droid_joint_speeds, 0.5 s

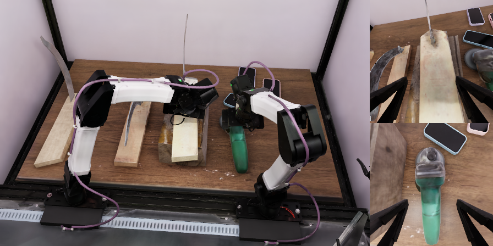R joints 21 73 47 -37 7 15, 284 -216 110, 46 4 -89, 9 -100 0, 88. L joints -62 110 90 -50 -42 -51, 302 -16 165, 71 10 -69, 1 -99 -13, 87. Camera -668 -92 1045, 71 5 -70, 8 -100 0

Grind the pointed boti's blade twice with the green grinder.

[0.00, 0.00, 0.00, 0.00, 0.00, 0.00, 0.00, -0.05, 0.14, 0.18, -0.11, -0.04, -0.07, 0.00]
